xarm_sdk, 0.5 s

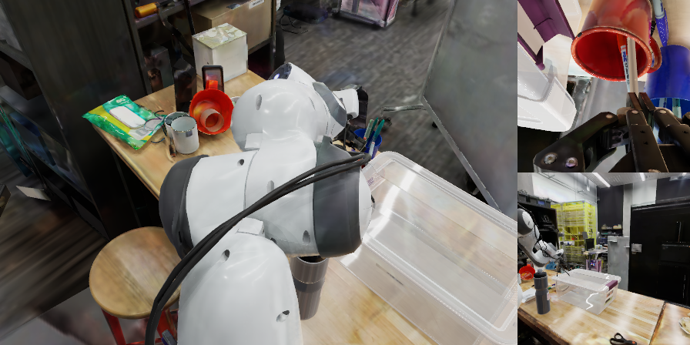R 696 371 135, 60 -29 -74, 21 96 -20, 7. Camera 2 -9 807, 47 52 -71, 74 -68 0
arm.set_servo_cartesian([696.3, 370.9, 135.0, -164.8, 39.8, 177.4])
arm.set_gripper_position(65)

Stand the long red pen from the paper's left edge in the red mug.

arm.set_servo_cartesian([696.4, 370.0, 133.3, -164.8, 39.8, 177.5])
arm.set_gripper_position(2)
